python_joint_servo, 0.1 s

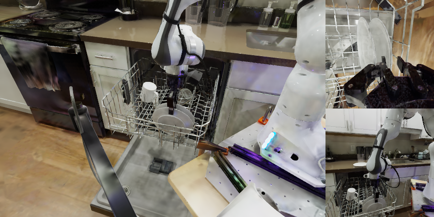R joints 12 27 6 -142 33 162 -54, 396 137 -149, -15 18 -97, -62 75 24, 28. Camera -160 548 387, 67 -43 -61, -54 -84 0
arm.servo_j([0.201, 0.471, 0.100, -2.486, 0.578, 2.823, -0.944])
arm.gripper.move(0.028)

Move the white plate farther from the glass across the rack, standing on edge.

arm.servo_j([0.194, 0.490, 0.106, -2.475, 0.584, 2.833, -0.952])
